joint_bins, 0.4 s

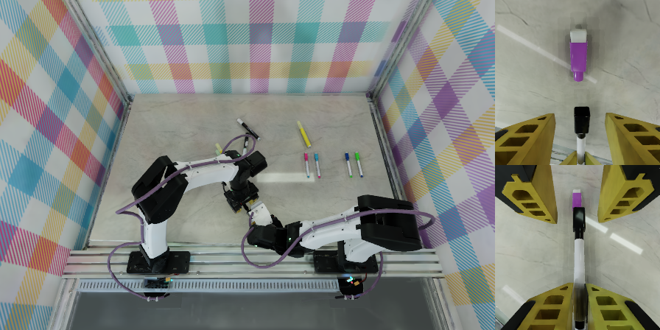R joints 84 84 29 -2 32 40, 125 -21 42, 59 38 -72, 55 -83 1, 8. L joints -51 109 73 -54 10 -85, 189 24 43, -15 -10 -98, 56 -83 0, 42. Camera -169 1 952, 50 1 -87, 0 -100 -1

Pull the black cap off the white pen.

128 128 128 128 128 128 0 128 128 128 129 127 127 0
